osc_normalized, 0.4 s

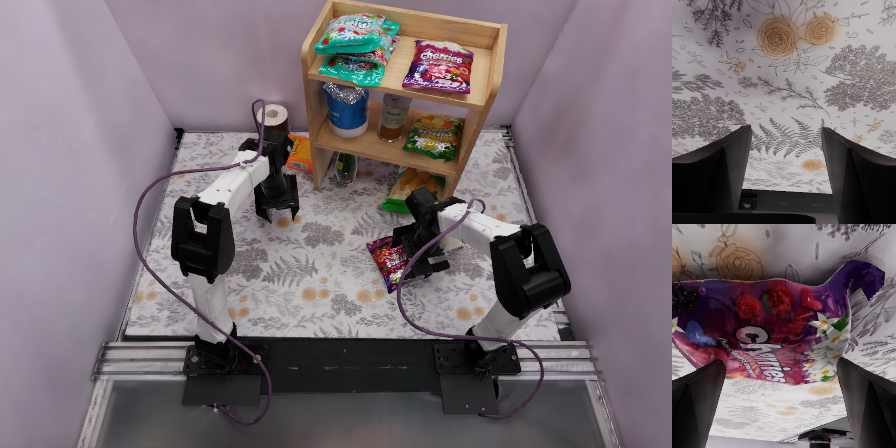R 251 -148 31, 3 9 -100, -95 -29 -5, 90. L 359 183 95, 13 0 -99, 13 -99 2, 58. Camera -177 21 951, 51 1 -86, 0 -100 -2

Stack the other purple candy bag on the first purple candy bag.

[-0.023, 0.263, 0.000, 0.002, -0.024, 0.238, -1.00, -0.004, 0.000, -0.024, -0.024, -0.011, -0.135, -0.27]
